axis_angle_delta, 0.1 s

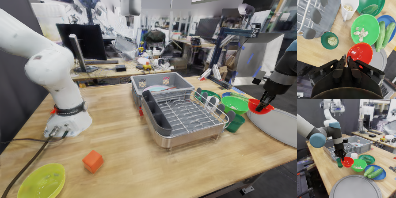R 491 -76 149, 9 -10 -99, 46 -88 13, 6. Camera 196 577 500, 80 -24 -55, -28 -96 1

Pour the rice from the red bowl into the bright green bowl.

position: -2.0 1.0 -0.9; rotation: -0.95 -0.25 0.16 8.8; gripper: 0.0
